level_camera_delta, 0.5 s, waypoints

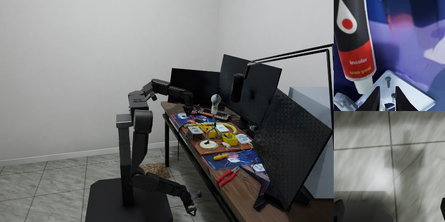R 169 1213 1373, 37 92 8, 19 1 -98, 99. L 186 783 2042, -1 100 0, -54 -1 -84, 16. Base. Camera 815, 0 34 94, 100 0 0

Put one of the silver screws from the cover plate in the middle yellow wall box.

R500500500 L503500498499500498499 B500500500
